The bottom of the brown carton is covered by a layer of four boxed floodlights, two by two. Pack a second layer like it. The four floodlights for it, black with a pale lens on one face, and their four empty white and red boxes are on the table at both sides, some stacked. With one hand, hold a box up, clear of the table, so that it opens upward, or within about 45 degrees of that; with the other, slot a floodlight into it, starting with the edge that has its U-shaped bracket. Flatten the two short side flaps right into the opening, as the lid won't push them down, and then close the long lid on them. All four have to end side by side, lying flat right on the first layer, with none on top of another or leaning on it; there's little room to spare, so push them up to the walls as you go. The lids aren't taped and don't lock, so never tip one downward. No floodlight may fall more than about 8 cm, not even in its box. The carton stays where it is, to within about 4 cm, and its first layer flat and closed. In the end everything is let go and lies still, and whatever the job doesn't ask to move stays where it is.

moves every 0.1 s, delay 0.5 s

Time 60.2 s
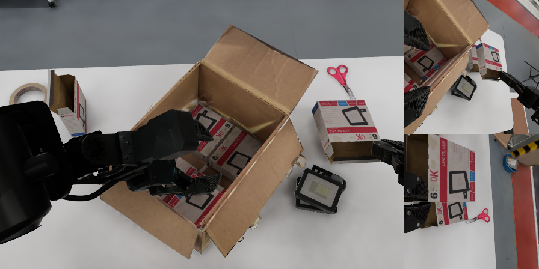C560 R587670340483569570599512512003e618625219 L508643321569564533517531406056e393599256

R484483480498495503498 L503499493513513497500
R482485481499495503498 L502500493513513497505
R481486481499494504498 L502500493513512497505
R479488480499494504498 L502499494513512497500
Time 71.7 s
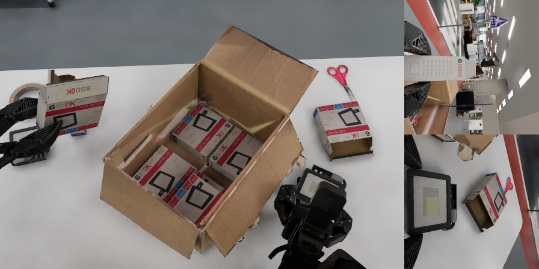C560 R564701327538559571588500453090e586649210 L438642344587496549549507413037e386614235

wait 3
R501497499
R502493498
R512491491
R521491485
R519487486503497498490
R513482490507494496490
R505477495510490494490
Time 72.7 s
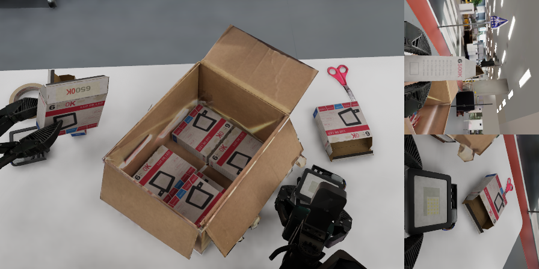C560 R564700327538559571588500453090e588648208 L438642344587496549549507413037e386614235

R498475498512488493490
R495474499513487493490
R494476498512487493490
R495475498512487492490
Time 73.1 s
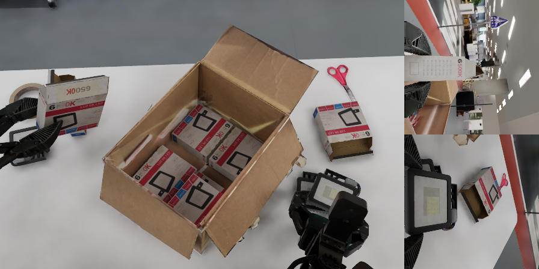C560 R571694322536554576590500457090e595643203 L438642344587496549549507413037e386614235

R495475499513487492490e513485492
R495477499512488492490e511486493
R498477499512488493490
R497474500513487493490
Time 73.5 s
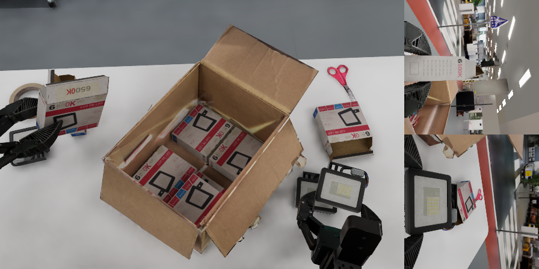C560 R570683322525535590596498474090e603635198 L438642344587496549549507413037e386614235

R498476499513488492490
R497475500513488492490
R497476500512488492490
R497474501513488492490
